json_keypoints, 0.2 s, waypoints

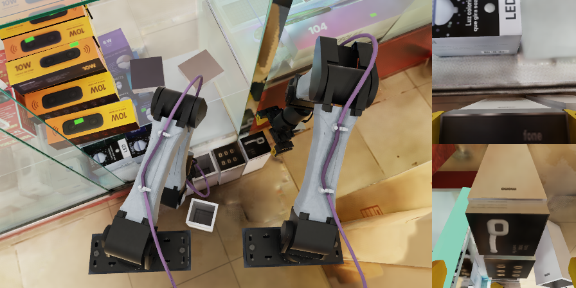R 331 -179 267, -8 32 -94, -94 -34 -3, 92. L 257 133 210, 55 18 -82, 31 -95 1, 84. Camera 2 16 1156, 33 -3 -94, -4 -100 2
{"right": {"points": [340.8, -217.9, 379.6, 383.4, -159.8, 268.5, 278.1, -198.1, 264.7]}, "left": {"points": [190.9, 112.0, 307.8, 273.1, 83.6, 210.0, 240.3, 182.8, 209.4]}}

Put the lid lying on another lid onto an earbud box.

{"right": {"points": [340.9, -217.9, 379.7, 384.0, -159.7, 268.6, 277.8, -198.3, 264.7]}, "left": {"points": [190.9, 112.0, 307.8, 274.4, 79.5, 210.0, 239.0, 186.8, 209.4]}}
